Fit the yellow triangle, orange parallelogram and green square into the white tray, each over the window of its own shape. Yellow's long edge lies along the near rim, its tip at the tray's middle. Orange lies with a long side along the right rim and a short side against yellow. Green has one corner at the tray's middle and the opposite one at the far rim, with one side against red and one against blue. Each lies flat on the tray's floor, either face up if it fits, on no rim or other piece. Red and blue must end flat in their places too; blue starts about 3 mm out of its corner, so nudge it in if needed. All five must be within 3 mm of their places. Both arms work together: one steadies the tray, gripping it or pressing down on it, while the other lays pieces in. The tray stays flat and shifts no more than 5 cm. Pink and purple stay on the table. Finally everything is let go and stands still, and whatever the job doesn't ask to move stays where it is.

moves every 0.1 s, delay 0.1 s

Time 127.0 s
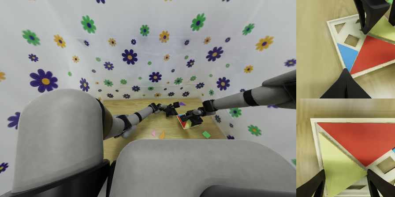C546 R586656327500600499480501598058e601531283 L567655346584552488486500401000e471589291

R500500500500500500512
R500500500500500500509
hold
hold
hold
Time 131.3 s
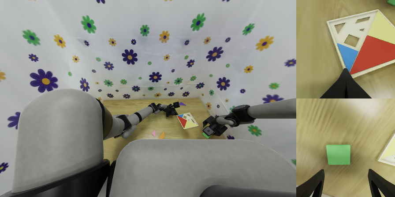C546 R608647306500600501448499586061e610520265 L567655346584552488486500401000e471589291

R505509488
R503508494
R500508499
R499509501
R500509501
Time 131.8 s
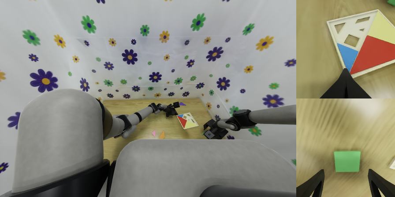C546 R609651302500600499450501586061e612523263 L567655346584552488486500401000e471589291

R500508503e503509501
R501506502e504507499
R502505499
R504506494
R503504496
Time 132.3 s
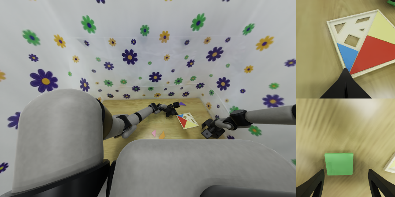C546 R608653305499600501449498586061e613526264 L567655346584552488486500401000e471589291

R501502498
R502501500
R502501500
R502501499
R502501499
R502501499
R502501499
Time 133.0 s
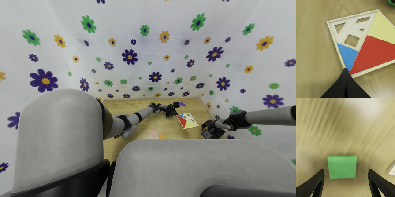C546 R608654304499600501449499586061e613526264 L567655346584552488486500401000e471589291

hold
hold
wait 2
R503502500
R505503500
R503503499
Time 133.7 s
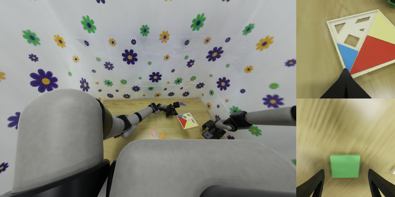C546 R610655303501600500450501586061e613527264 L567655346584552488486500401000e471589291

R499503499
R499505500
R499506502
R497505504
R495503504
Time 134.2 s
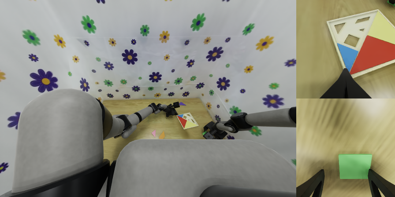C546 R612657302502600499450502587061e613528265 L567655346584552488486500401000e471589291

R495503503
R495502501500499502468
R495502501500499501468
R496502499500499501480
R497501500
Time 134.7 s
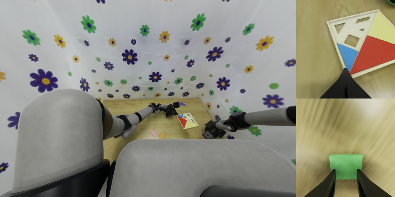C546 R611657304501600500449500586026e613528266 L567655346584552488486500401000e471589291

R497501500
R498501500
R498501500
R498501500
R498501499
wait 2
R499496499
R500492498
R500490497499501500534
R501491499499501500533
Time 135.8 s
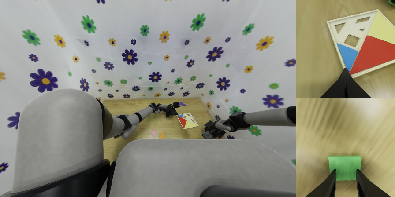C546 R609656303499600500449500586040e613528265 L567655346584552488486500401000e471589291

R502494501500500499521
R500498500
R501501500
R503503502
R503502503
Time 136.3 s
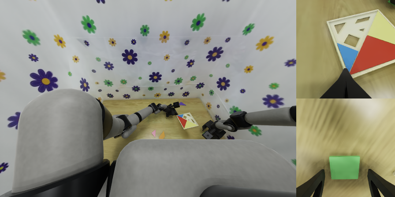C546 R609655303499600500448500586060e613527265 L567655346584552488486500401000e471589291

R503502501
R502500501
R503500502
R503499503
R503499502
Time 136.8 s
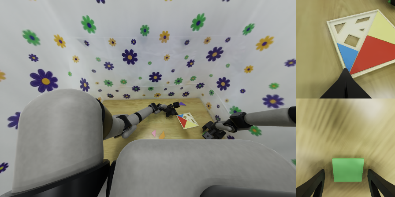C546 R610656302500600499448501586060e613528265 L567655346584552488486500401000e471589291

R502499502
R502498503
R502499502
R502499501
hold
R501501502
R500504504501501500500
R499504504
R497504502
R498502500
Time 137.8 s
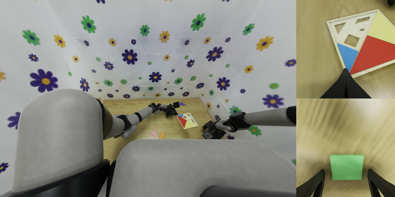C546 R611657303501600500449501586060e613528266 L567655346584552488486500401000e471589291

hold
R498500501
R498500501
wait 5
R500501500500500500469
R500501500500500500469
R500500500500500500480
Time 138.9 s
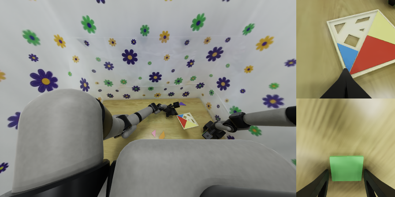C546 R611657304501600500449500586040e613528266 L567655346584552488486500401000e471589291

R500500500500500500490
R500500500500500500490
R500500500500500500490
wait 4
R501489499500499500490
R501478499500498500490
R496470506500497500490
R497470509
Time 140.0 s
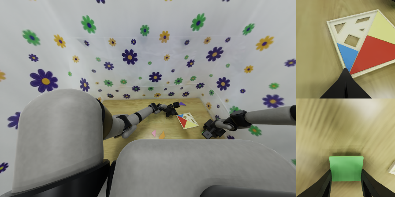C546 R609651306499600502448498585040e612526265 L567655346584552488486500401000e471589291

R489478516500493501490
R484485522501488501490
R483494524500488501490
R479498526500490501490
R480499527501491500490
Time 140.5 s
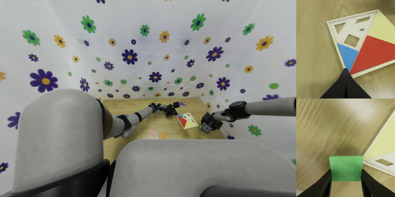C546 R602644317497600503436495577040e611522266 L567655346584552488486500401000e471589291

R481501523500490500490
R482501524500490500490
R482501524500491500490
R480501523499491501490
R481502523499490500490
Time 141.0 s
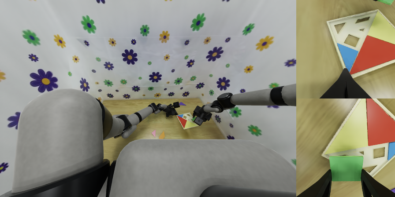C546 R592644330494600505425492566040e607526275 L567655346584552488486500401000e471589291

R482503523500489500490
R483505520500490501490
R488505513500493501490
R492509508500496500490
R494512506
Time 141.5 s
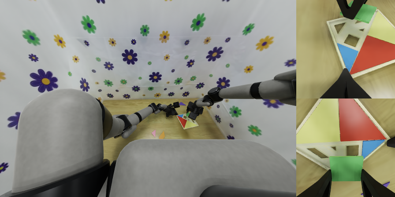C546 R585645340493600505418491556040e602530283 L567655346584552488486500401000e471589291

R495511505
R496510502
R499509500
R501509499
R501508499
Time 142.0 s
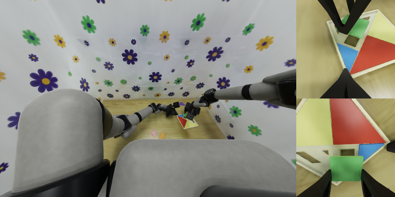C546 R584650341493600505417492556040e601534285 L567655346584552488486500401000e471589291

R501508500
R500506500
R500505500
R500504500
R501503500
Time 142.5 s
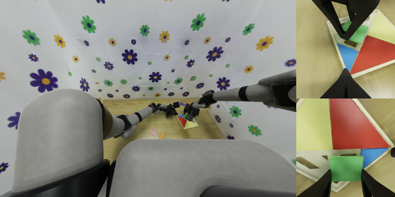C546 R583653341493600504417491555040e600536286 L567655346584552488486500401000e471589291

R502502500
R502501500
R502500501
hold
hold
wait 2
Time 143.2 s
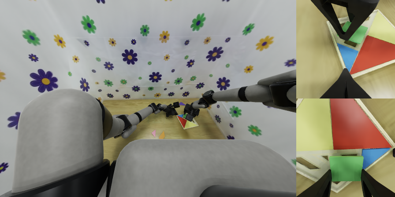C546 R584653341493600504417492555040e600537286 L567655346584552488486500401000e471589291

hold
R499503499
R499506499500501500490
R499506499
R499505499
R500504500
R500503501
R500503501
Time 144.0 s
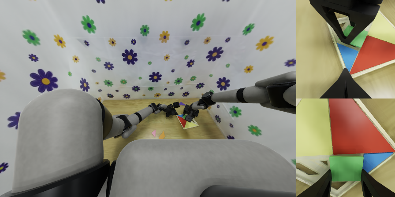C546 R584656341493600504417492556040e600538287 L567655346584552488486500401000e471589291

R500501501
hold
hold
hold
R500500500500500500514
R500500500500500500511
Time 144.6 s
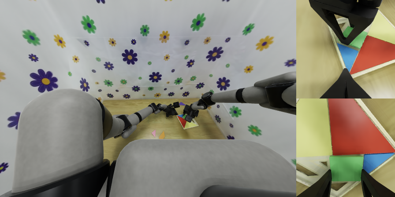C546 R584656341493600504417492556042e599539287 L567655346584552488486500401000e471589291

R500500500500500500508
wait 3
R499500500
R497501501500499500500
R496501502
R494501503
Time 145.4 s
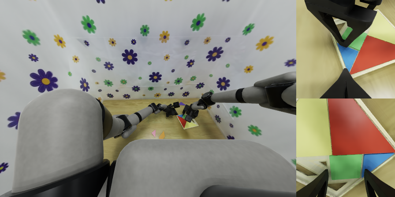C546 R583656342493600505417492555050e599539287 L567655346584552488486500401000e471589291

R496500502
R497501501
hold
hold
hold
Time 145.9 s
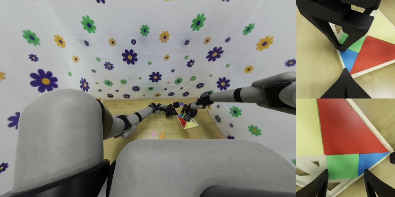C546 R581656343492600505417491555050e599538287 L567655346584552488486500401000e471589291

hold
R505489495499501499500
R509477491
R509471484500502499500
R515474477500504498500
R508485467499504498500
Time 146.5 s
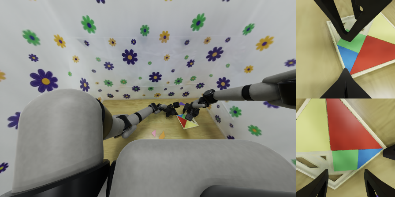C546 R582648339493600505417491556050e601533284 L567655346584552488486500401000e471589291

R502492464499503499500
R492496465499503499500
R485497469499503499500
R476496477500503499500
R471497481500503499500
